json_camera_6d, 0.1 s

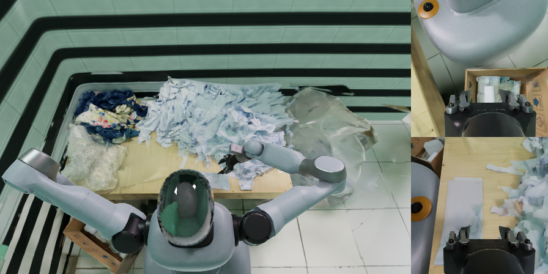R 77 176 1367, -53 43 73, 6 -84 53, 57. L -457 407 1229, 36 55 75, -45 81 -38, 58. Camera 1306, 0 -54 -84
{"right": {"position": [0.077, 0.176, 1.367], "rotation": [-0.846, -0.326, -0.422, 0.058, -0.843, 0.534], "gripper": 0.057}, "left": {"position": [-0.457, 0.407, 1.229], "rotation": [0.820, 0.199, -0.537, -0.447, 0.809, -0.381], "gripper": 0.058}}

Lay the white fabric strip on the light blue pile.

{"right": {"position": [0.076, 0.179, 1.367], "rotation": [-0.847, -0.324, -0.423, 0.055, -0.843, 0.534], "gripper": 0.058}, "left": {"position": [-0.457, 0.407, 1.229], "rotation": [0.820, 0.201, -0.536, -0.448, 0.809, -0.381], "gripper": 0.058}}
